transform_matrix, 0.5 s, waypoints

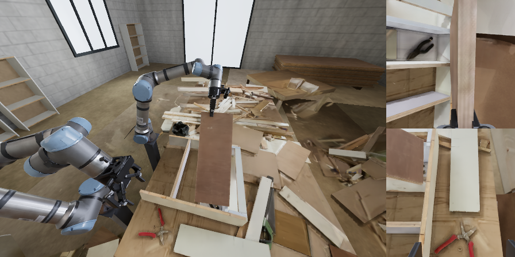R 371 -364 415, 48 2 -88, 2 -100 -1, 87. L 603 134 474, 1 -76 -65, 7 -65 76, 15. Camera 623 -551 929, -15 75 -64, 98 19 0
right matrix: 0.878 0.016 0.479 0.371 0.009 -1.000 0.016 -0.364 0.479 -0.010 -0.878 0.415; gripper: 0.087
left matrix: 0.998 0.069 0.006 0.603 0.050 -0.650 -0.758 0.134 -0.048 0.757 -0.652 0.474; gripper: 0.015

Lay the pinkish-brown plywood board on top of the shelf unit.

left matrix: 0.994 0.006 -0.106 0.656 -0.099 -0.308 -0.946 0.258 -0.038 0.951 -0.306 0.284; gripper: 0.000
